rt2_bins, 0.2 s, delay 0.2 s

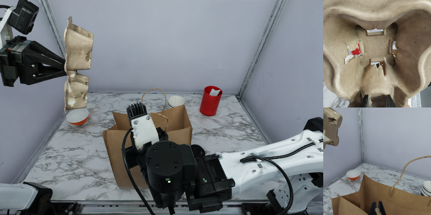R 99 71 354, 89 45 0, 45 -89 4, 3. L 141 216 491, 29 -90 -34, -95 -30 -2, 21. Camera -176 7 647, 77 -1 -64, 0 -100 2

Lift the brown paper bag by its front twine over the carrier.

0 120 128 126 128 127 128 255 128 128 128 128 128 128 255
